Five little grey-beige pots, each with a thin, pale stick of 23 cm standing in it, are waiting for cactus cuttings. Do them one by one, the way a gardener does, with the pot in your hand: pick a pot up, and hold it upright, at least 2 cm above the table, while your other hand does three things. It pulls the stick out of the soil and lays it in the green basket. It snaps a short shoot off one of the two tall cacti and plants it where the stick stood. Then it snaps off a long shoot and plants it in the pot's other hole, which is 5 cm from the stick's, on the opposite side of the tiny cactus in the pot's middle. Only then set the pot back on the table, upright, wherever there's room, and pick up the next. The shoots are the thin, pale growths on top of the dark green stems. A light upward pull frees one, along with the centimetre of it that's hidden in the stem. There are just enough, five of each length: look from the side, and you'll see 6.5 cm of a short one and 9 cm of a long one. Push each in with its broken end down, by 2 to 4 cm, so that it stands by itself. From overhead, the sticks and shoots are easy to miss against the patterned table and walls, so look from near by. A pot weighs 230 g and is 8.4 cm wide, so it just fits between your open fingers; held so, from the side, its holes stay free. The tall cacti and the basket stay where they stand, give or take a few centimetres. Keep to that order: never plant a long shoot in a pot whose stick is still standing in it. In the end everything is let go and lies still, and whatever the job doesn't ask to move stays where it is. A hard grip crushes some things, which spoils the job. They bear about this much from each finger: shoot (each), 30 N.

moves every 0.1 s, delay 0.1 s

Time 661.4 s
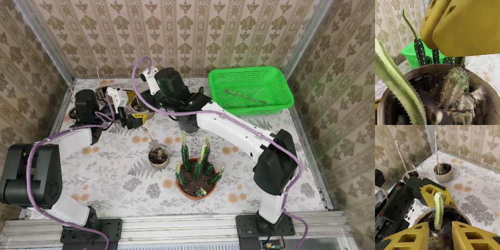C557 R464638371429544554567519572023 L464653370592510539539502408083

R538466484506495503506
R539465484507493504513 L500510509499494500490
R538465482509490505513 L501518517499488500490
R538468480509489505507 L502526523499484500490
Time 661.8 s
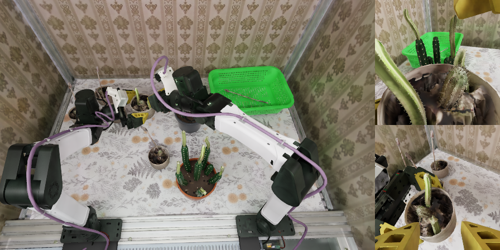C557 R477635367428545553565518574040 L464653371591509541541503409083

R538467480510489506514 L502535526497481500490
R536465479511488506514 L503538527497480499490
R534466479511488506507 L502534527498480499490
R535466478511487506513 L500531528500479499490
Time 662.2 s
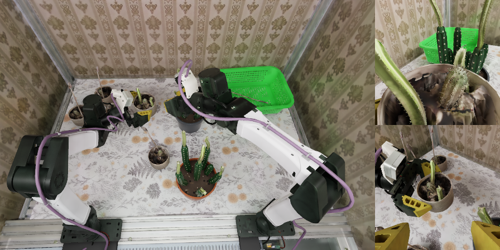C557 R489635364425544549561517578056 L464660377584510553554501416083

R536469477510487505513 L499529528501479499490
R535473476510487504507 L499527527501479499490
R520475480508489504500 L499530529501478499490
R507478483507490504500 L499531532502475499490
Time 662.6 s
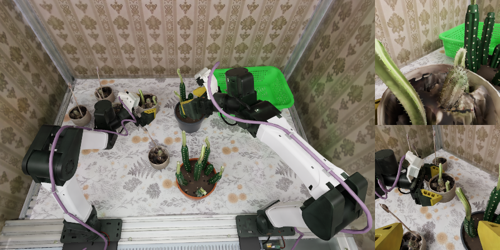C557 R504630361420539546555514583069 L465671387571511569570499428083

R498480487506492503500 L498522527503479499490
R498482490505494503500 L497518530504478499490
R499482492505496503500 L496511535507476498490
R499481493505497503500 L497505533508479498490
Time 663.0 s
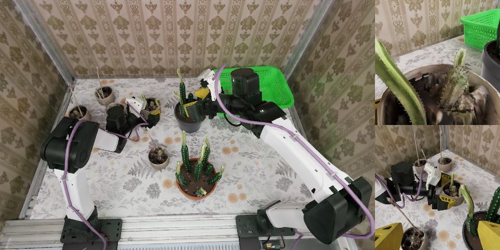C557 R504630358418538542550514586069 L465683393557516581582498442083

R500482495505498503500 L498510530507479498490
R501484496505499502500 L496511527506480498490
R501488499504500502500 L497510527506480498490
R500492501 L496505519506485498490
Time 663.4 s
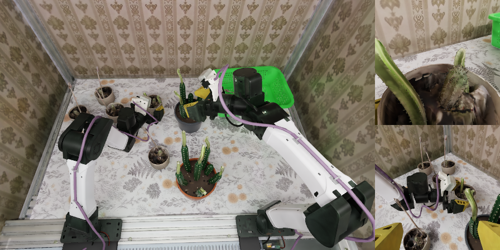C557 R504627357416536541548513587069 L465689401544515589590499456083

R500494503 L496504513506489498490
R500495503 L496503509506492498490
R500495503 L498505507506493498490
R499495503 L500505505505495499490
